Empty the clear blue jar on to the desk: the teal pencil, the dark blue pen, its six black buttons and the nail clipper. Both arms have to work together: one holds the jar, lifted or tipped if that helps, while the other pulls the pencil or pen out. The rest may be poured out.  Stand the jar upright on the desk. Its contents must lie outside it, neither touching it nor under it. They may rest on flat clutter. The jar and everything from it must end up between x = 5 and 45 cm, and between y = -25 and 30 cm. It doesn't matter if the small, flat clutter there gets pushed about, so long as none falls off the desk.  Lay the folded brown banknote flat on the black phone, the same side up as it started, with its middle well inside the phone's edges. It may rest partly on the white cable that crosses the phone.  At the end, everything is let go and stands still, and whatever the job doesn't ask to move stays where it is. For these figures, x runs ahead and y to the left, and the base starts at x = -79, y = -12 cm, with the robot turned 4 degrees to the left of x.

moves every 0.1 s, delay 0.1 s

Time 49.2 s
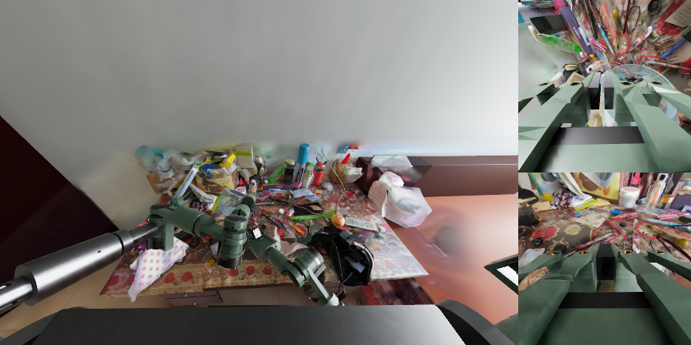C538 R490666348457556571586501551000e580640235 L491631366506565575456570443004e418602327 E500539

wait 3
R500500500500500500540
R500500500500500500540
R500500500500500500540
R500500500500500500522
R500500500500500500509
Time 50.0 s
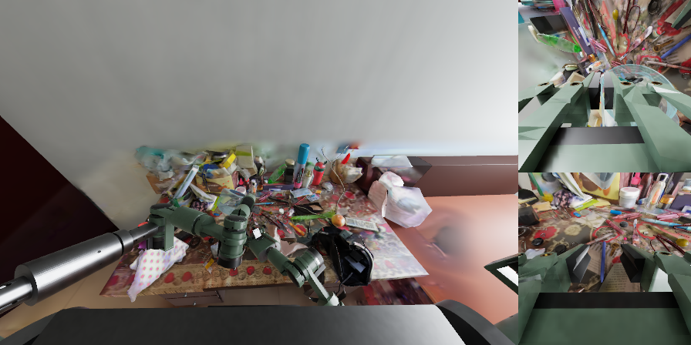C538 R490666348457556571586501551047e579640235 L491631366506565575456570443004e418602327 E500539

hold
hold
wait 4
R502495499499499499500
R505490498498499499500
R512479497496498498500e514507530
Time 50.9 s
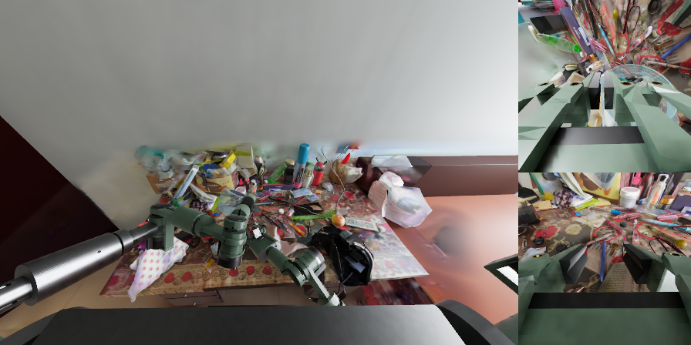C538 R490664347457557570585500552048e581641239 L491631366506565575456570443004e418602327 E500539

R518471496495496497500e518509543
R531464502496493496500 L501504499500502503496e500492506
R541462504496492497500 L502508498501505506496e499491507
R547461507496491497500e533500562 L504515496504510511496
R549462508496490497500e535496570 L506522493505514514496
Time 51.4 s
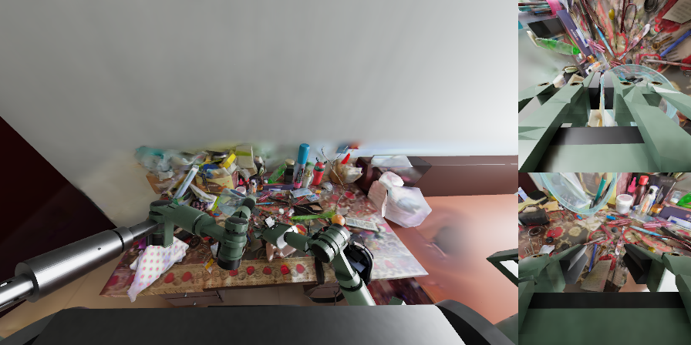C538 R506647346452566558577501563048e591642259 L492634365506564576446566449004e418600329 E500539

R553463509498487497500 L506529491507517517496
R553465507498485498500 L505533490509519519496
R551473507500483500500 L505534489511519518496
R547478506501482502500 L504534488512519517496
R535487503500487501500 L503530489515517516496e506501498
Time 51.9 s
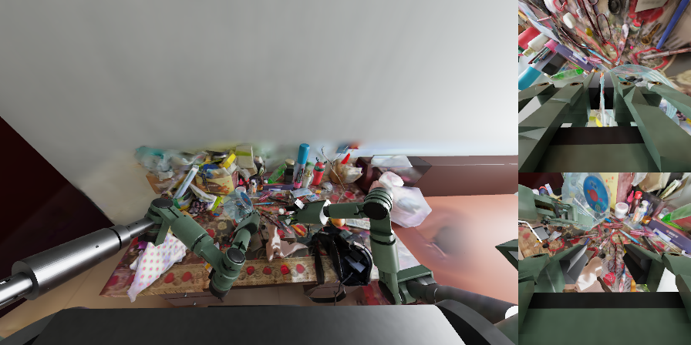C538 R532630350439567541556500583048e611638284 L495650360514553584414549483004e418600328 E500539

R523491503501492501500e532490508 L503526491518516515496e511503495
R510496501500496501500e518495503 L504521492522513513496
R504500501 L504518493524511511496
L505518492525511510497
L504517493525511509497
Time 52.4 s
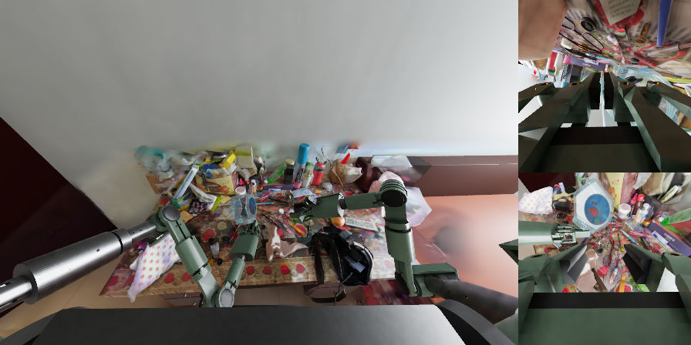C538 R539629351436567537550500587048e622635287 L496661357526521594405526520004e424605323 E500539

L504501493525510507497
L503486494526510506497
L502488496521506515497e502507493
L500494499515501522497e502502498
L498496501512498523497
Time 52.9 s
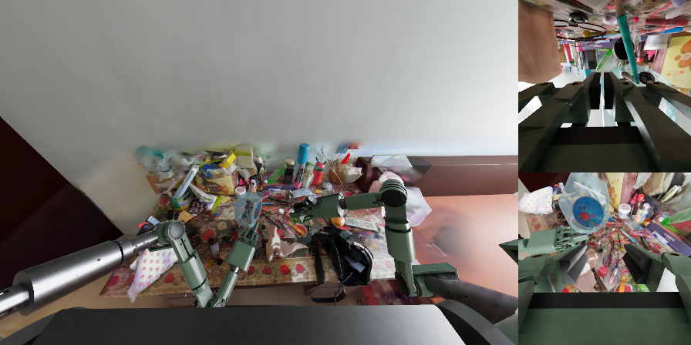C538 R539629351436567537550500587048e622635287 L497659354538493592408490537004e429611316 E500539

L497497502512498525497
L497498503512498525497
L496500504512497525497
L495503504511497525497e499500501
L494504504511498525497e496501502
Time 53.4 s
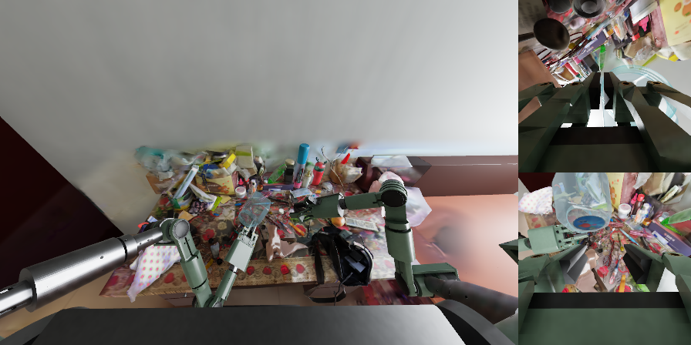C538 R539629351436567537550500587048e623635287 L496659355538490592424440525004e433609316 E500539

L496502502505499511497
Re506498501 L500500500499500498497
Re506498501 L503498498494501486497
L505496497490502477497e484509499
L505498497488503474497e481511498
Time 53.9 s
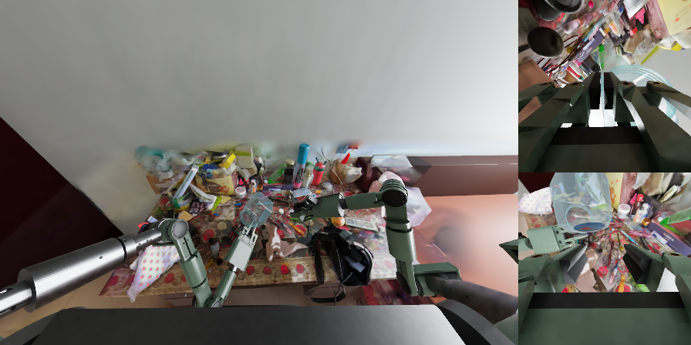C538 R539629351436567537550500586048e623635287 L497658355538490592420447528004e430610316 E500539

L503500497488503474497
L503502497488502475497
L502503498488502475497
L501503498488502475497
L500503499488502476497
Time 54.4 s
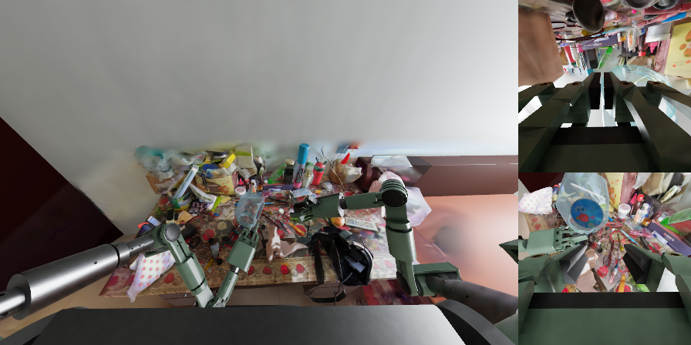C538 R539629351436567537550500586048e623635287 L498659354538492592408499538004e423615315 E500539

L499502499487502476497e482510496
L498502500487501475497e481509497
L496503501488501477497
L497504501489501480497
L497503501492501486497
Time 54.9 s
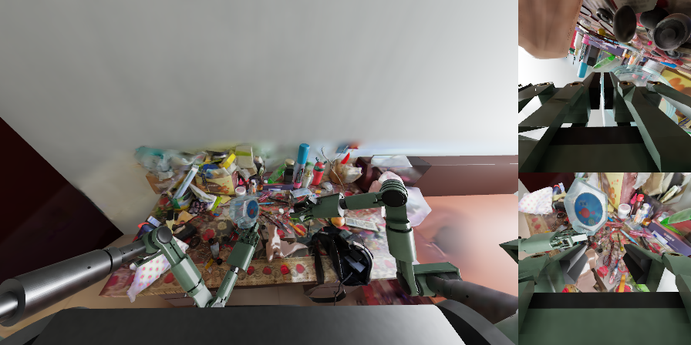C538 R539629351436567537550501586048e624635287 L497660354538496592419546535004e416618313 E500539

L498503500495500492497
L499502500498500496497
hold
hold
hold
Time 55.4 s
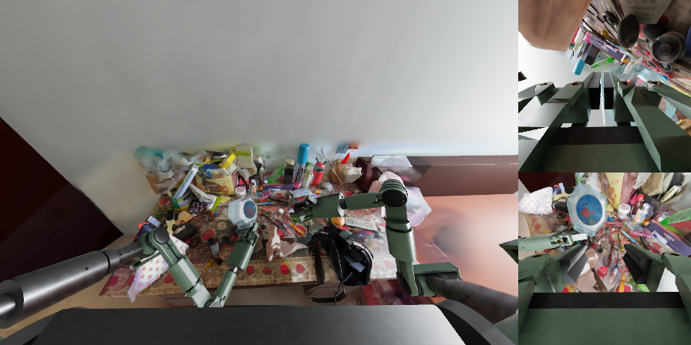C538 R539629351436567537550501586048e624635287 L497661354538497592423554534004e413619314 E500539

L497496503497499496497
L494492504495498492497
L488485509490496485497
L483481513485494478497
L478479516483493474497
L476478517481493471497
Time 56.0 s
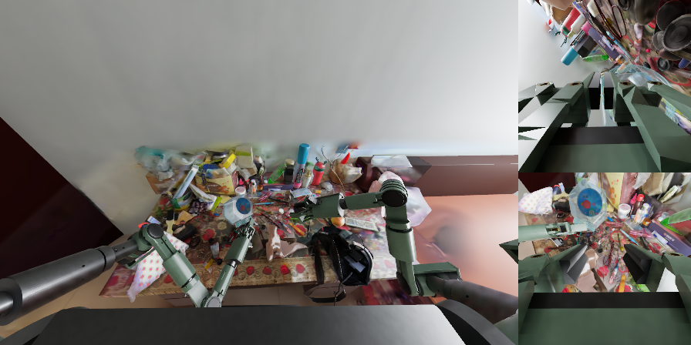C538 R539629351436567537550501586048e624635287 L490653359531506595443581513004e404617317 E500539

L474478518481493470497
L472479518481492471497
L472475518480492471497
L472471518480493471497
L472470517481493470497
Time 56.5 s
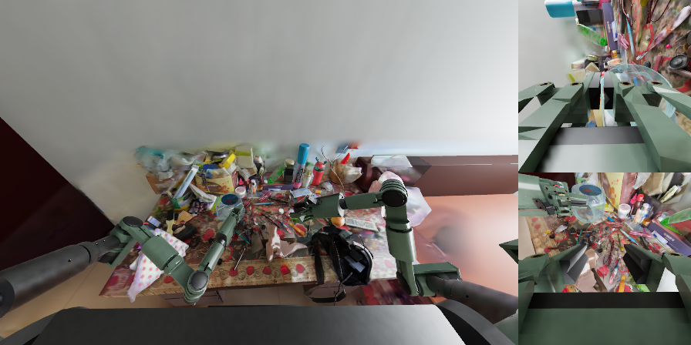C538 R539629351436567537550501586048e624635287 L476640368527524593497597475004e384613320 E500539

L472470516481492470497
L472476515480492471497
L473482515480493471497
L473492514481493471497
L474498513481492470497e451501473
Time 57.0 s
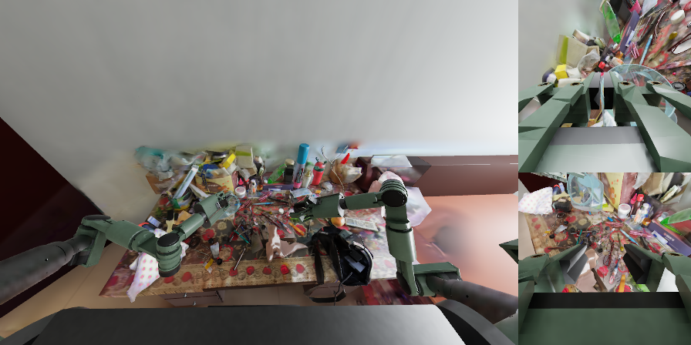C538 R539629351436567537550501586048e624635287 L463629376533540585551568448004e360608316 E500539

L475508511480493471497e452504465
L477515510480493471497
L479520508482493473497
L482522506484494476497
L488520503488496484497
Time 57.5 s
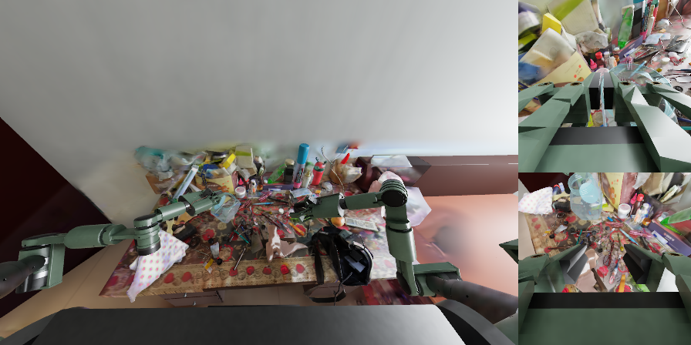C538 R539629351436567537550501586048e624635287 L452636381546547575581513442004e340609301 E500539

L492514502493497490497
L497506501497499495497
L499502500
Le501503497
hold
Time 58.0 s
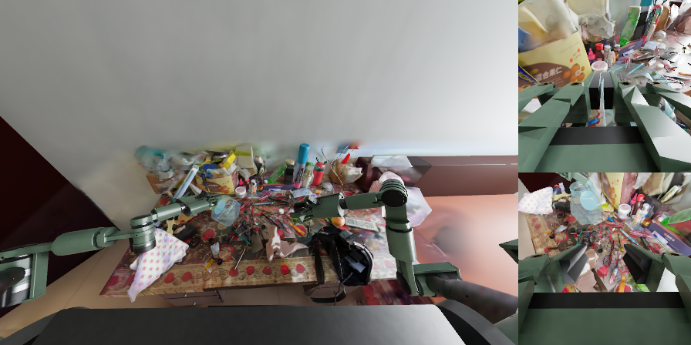C538 R539629351436567537550501586048e624635287 L450639382549548573583502444004e335609295 E500539

hold
hold
hold
L501504501499503499497
L501508502499506499497
L500511502499506500497
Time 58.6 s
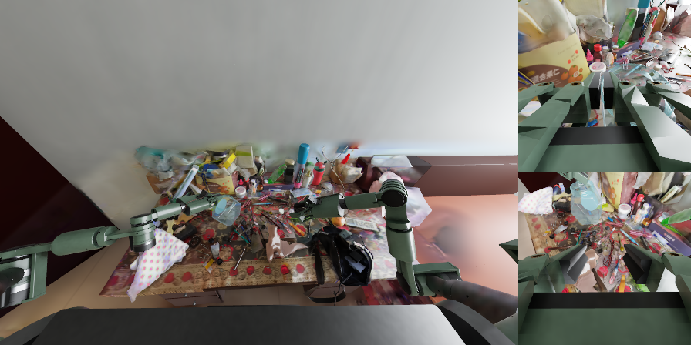C538 R539629351436567537550501586048e624635287 L451641381552548570580500440004e334608294 E500539

L502513502499507499497
L501512501500504499497
L499510501
L500507500
L500504500
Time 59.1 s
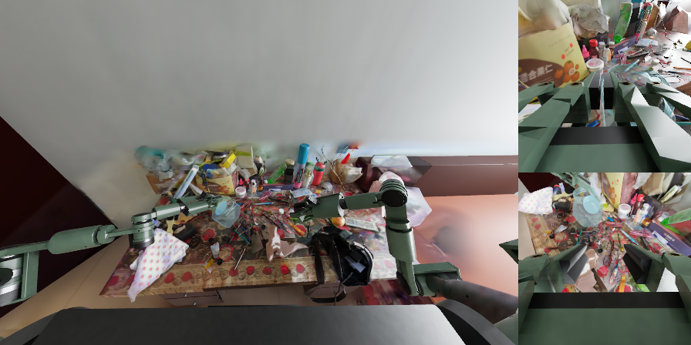C538 R539629351436567537550501586048e624635287 L451645383557547568577500436004e331606293 E500539

L500503500
hold
hold
hold
L499501499500500501537
L499501500500500501537
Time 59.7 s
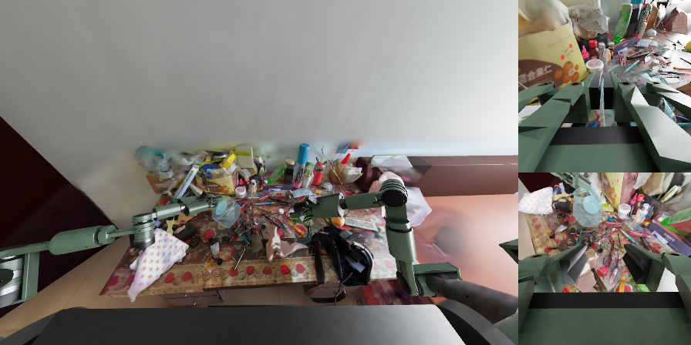C538 R539629351436567537550501586048e624635287 L451645383557547568577500436008e332607293 E500539

L500502500499500500531
L501499500500500500512
hold
hold
hold
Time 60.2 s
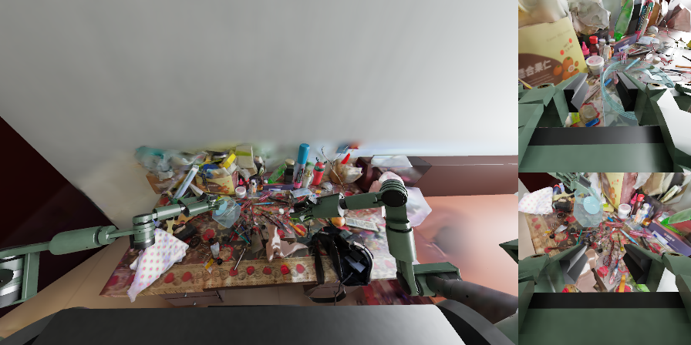C538 R539629351436567537550501586048e624635287 L450647382556548567577500436039e332606294 E500539

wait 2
L500497500
L500493500
L500486500
L500481500
L496475498
L493471496
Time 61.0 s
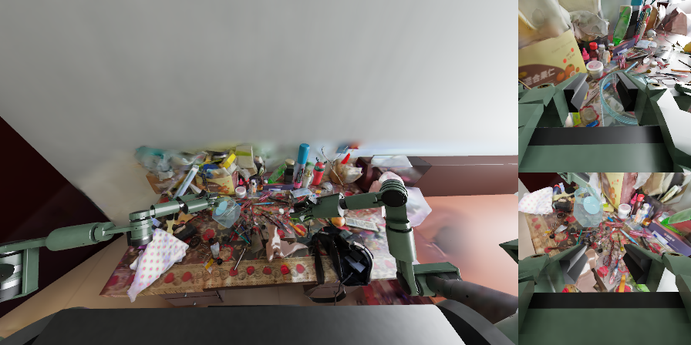C538 R539629351436567537550501586048e624635287 L450639382556548567577500436039e330602296 E500539

L490471495
L488473494
L490481495
L493488497
L497495499
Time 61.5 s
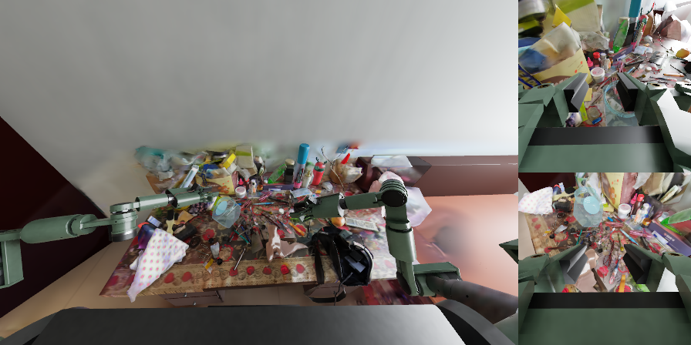C538 R539629351436567537550501586048e624635287 L446628379556548567577500436039e325595297 E500539

Le501504497
Le501505497
hold
hold
hold
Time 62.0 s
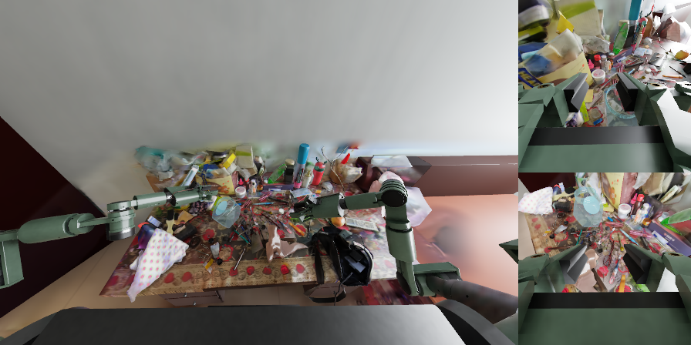C538 R539629351436567537550501586048e624635287 L445626379556548568577500436039e325595297 E500539

hold
hold
hold
hold
hold
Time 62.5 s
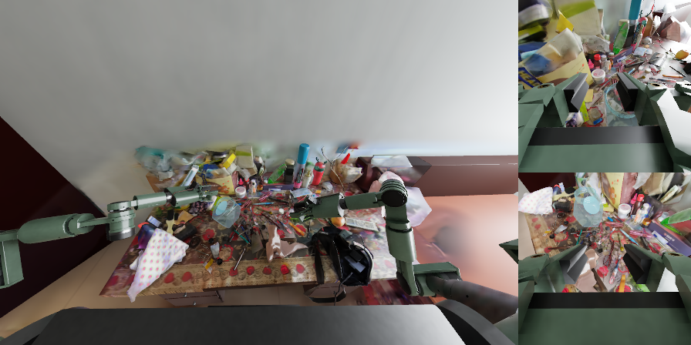C538 R539629351436567537550501586048e624635287 L445626379556548568577500436039e325595297 E500539

hold
hold
hold
hold
hold
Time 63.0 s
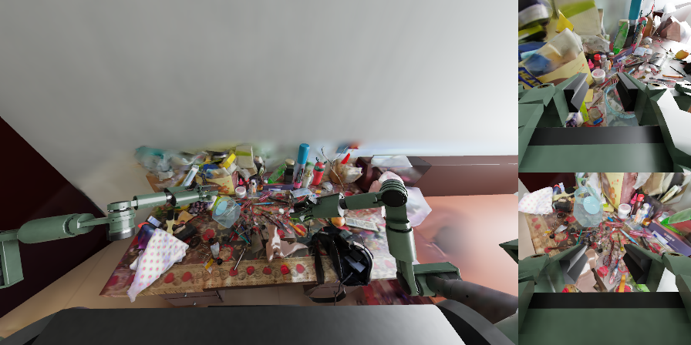C538 R539629351436567537550501586048e624635287 L445626379556548568577500436039e325595297 E500539

done
